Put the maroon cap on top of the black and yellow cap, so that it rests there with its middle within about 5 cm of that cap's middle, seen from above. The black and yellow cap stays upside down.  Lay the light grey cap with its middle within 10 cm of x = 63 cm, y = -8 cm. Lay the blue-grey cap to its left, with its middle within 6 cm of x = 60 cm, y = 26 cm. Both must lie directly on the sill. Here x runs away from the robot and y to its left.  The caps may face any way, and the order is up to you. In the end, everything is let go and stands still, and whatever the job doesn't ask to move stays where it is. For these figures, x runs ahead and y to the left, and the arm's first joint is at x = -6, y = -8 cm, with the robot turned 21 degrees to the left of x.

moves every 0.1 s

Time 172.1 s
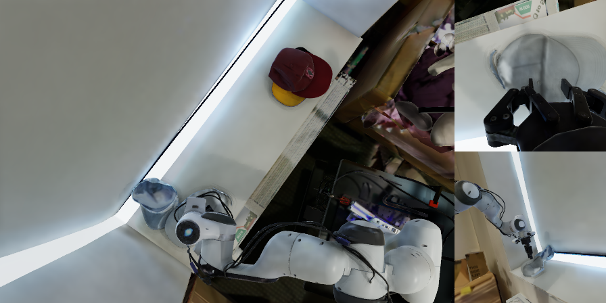C586 R470812209501600501422502438055e582702192

R487504481
R489503483
R491503485
R493502486
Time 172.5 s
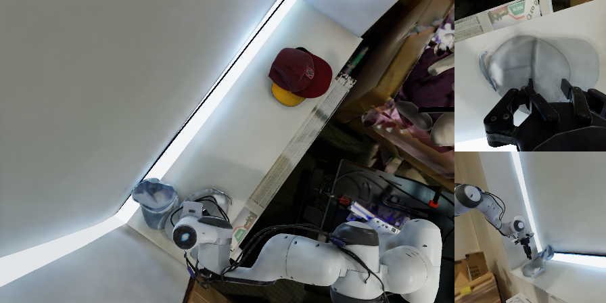C586 R467812205500600500422501438055e580704191

R494502487
R495502488500502500500
R495502488
R497501490
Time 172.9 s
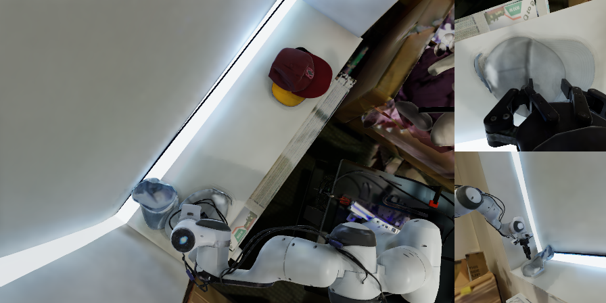C586 R465813202500600500422500438055e579705191

R498500492
R499500494
R500500495
R500500495
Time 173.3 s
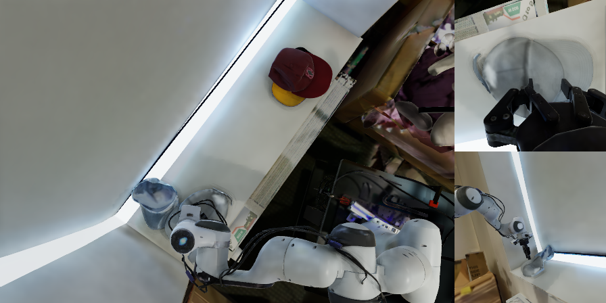C586 R465813202500600500421500438055e579706190

R500500495
R500500495
R500500497
hold
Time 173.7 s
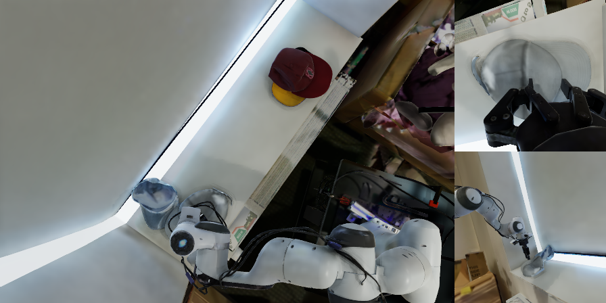C586 R465813200499600500421500439055e579706190

hold
R502500501
R502500501
R502499501
R502499501
R502499501
hold
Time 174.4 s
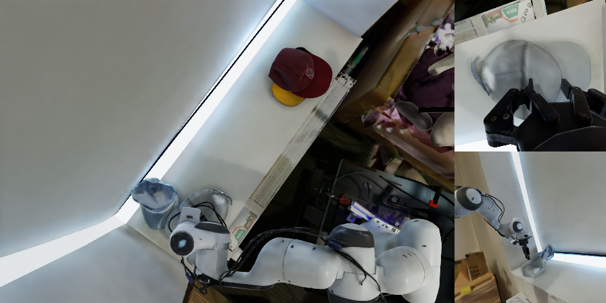C586 R465813200500600500420500439055e579706190

hold
hold
R503513501500506500500
R506527500500512500500
R506532500500510500500
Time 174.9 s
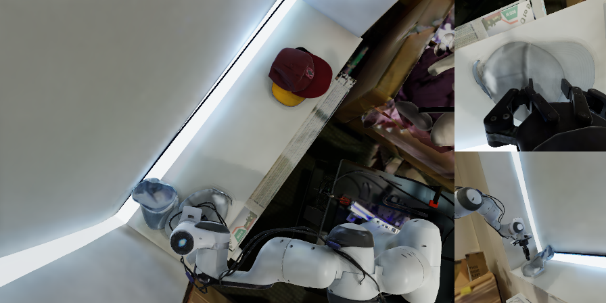C586 R466816201502600500417501444055e578707190

R503532499500507501500
R500524500500503502500
R499516500
R503513503
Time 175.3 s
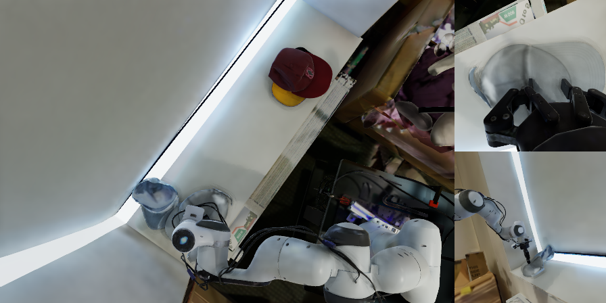C586 R467821201502600500415502447055e577709190

R507515506
R514515512
R521515517
R532515527
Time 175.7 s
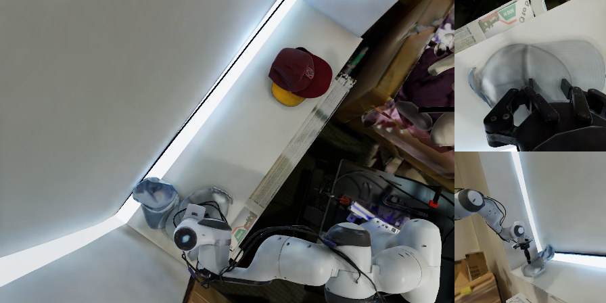C586 R468822203501600500414501448055e578708190

R542515534
R540514530
R542513533
R538509534
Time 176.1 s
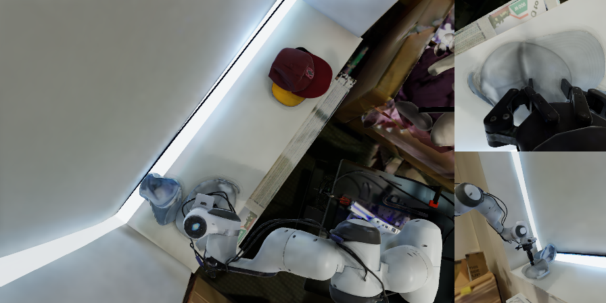C586 R475823212501600501414502450055e581703193

R533508529499497501500
R531506533499497501500
R531507536499497501500
R527506532499497502500
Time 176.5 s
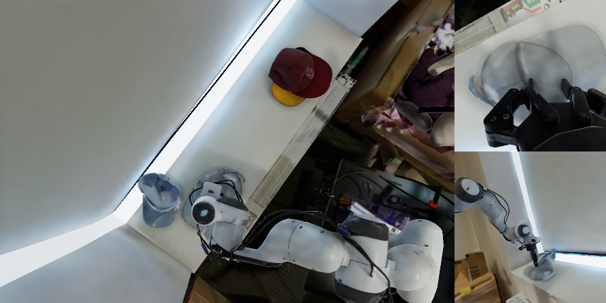C586 R482824223502600501414502450055e583701197

R528506535499497502500
R529506538499497502500
R527506533499497502500
R528506536
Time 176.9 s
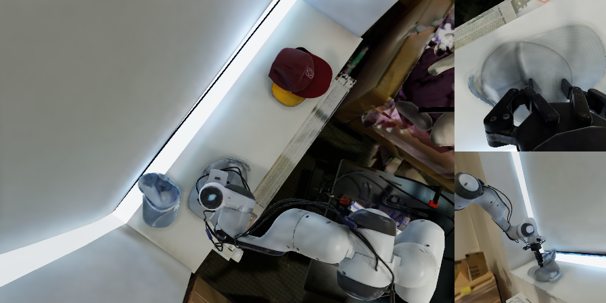C586 R487823234502600500414502449055e586699201

R528507537
R526507532
R526507535
R527507537
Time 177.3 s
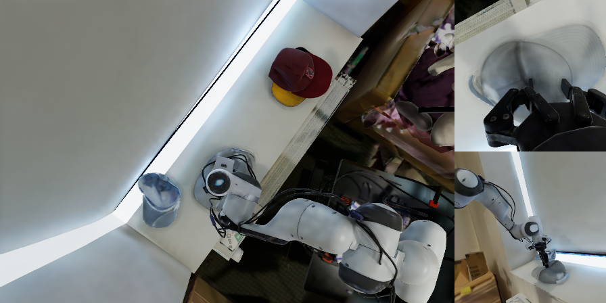C586 R493823244502600500414501449055e588698205

R525507533
R526507535
R527507537
R525507532
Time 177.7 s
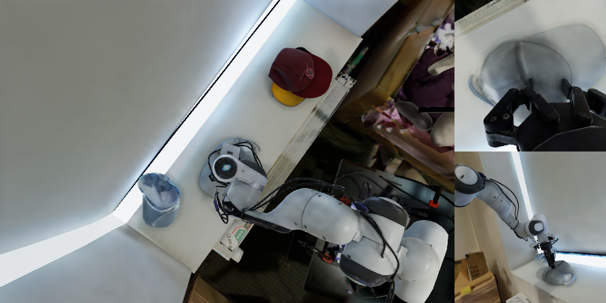C586 R498823256502600500414501449055e590698209

R526507535
R527507537
R524507533
R524507534
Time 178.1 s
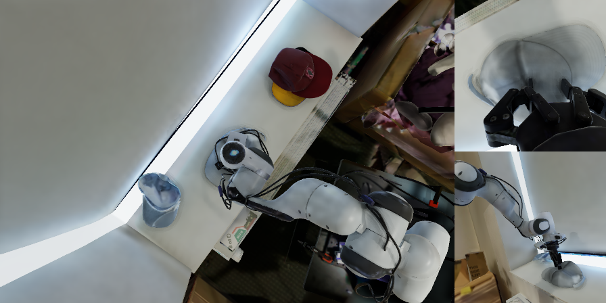C586 R503823265502600500414501449056e592698212

R522507532
R520507529
R516507524
R513507520
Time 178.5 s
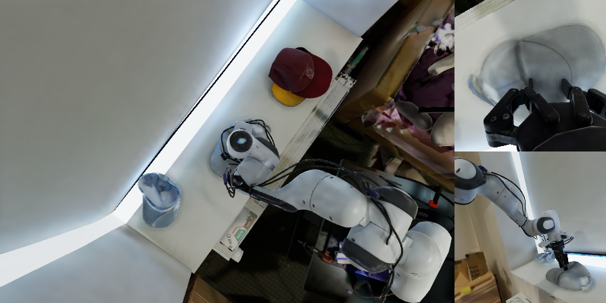C586 R509823275501600500414501449056e594698216

R510507517
R508507515
R507507513
R506507512
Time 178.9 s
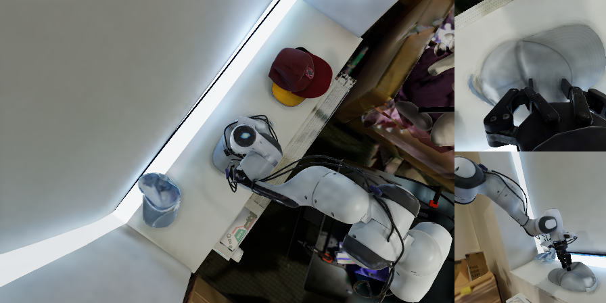C586 R512823279501600500414501449056e594698217

R504507510
R503507510
R503507511
R503507511
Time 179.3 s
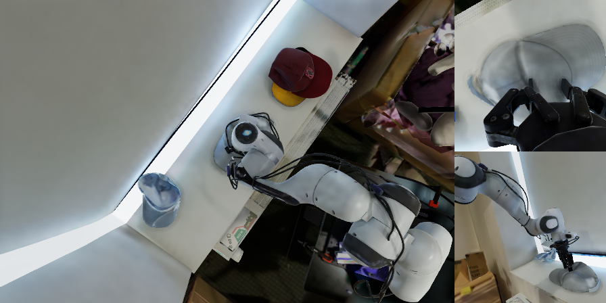C586 R513823281501600500414501449056e595698218

R502507509
R502507506
R501507504
R500507503
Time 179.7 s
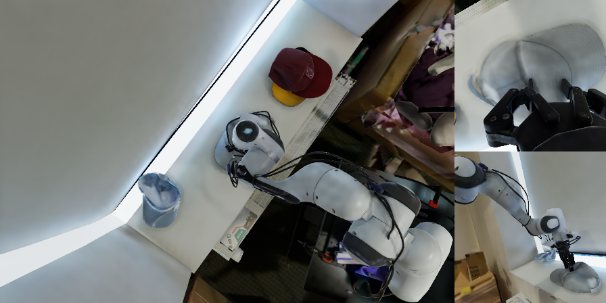C586 R513823282501600500414501449056e595698219

R500507502
R500507502
R500507503
R500507503
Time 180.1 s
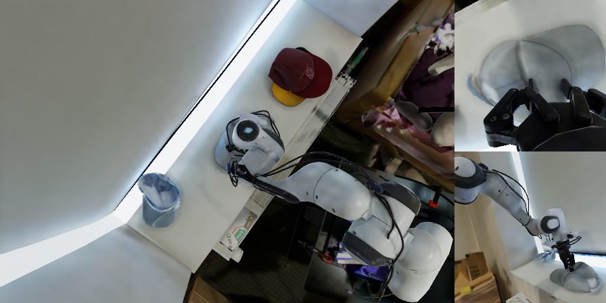C586 R513824282501600499415500448056e595698219

R500506503
R500506502
R500506502
R500506502
R500506502
R500506502
R500506502
R500506502
R500506502
R500506502
R499485501
R499464500
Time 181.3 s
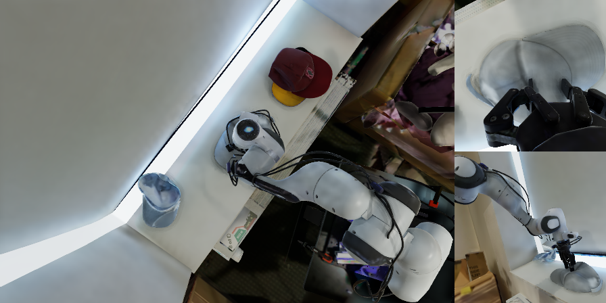C586 R513823283500600500415500447056e595698219

R488455488501506501500
R477449475502511502500
R469455463502516503500
R466466455502518503500
